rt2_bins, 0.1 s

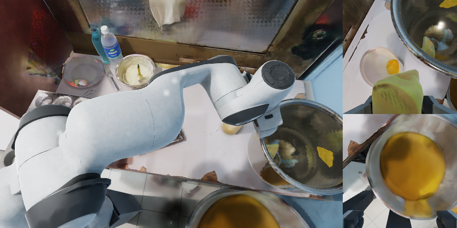R 330 -216 316, 0 -2 -100, 1 -100 2, 78. L 668 108 359, 24 2 -97, -39 -91 -12, 37. Camera 274 45 966, 26 33 -91, 79 -62 0

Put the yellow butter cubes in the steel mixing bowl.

0 128 128 128 128 128 128 0 132 117 129 128 128 128 144
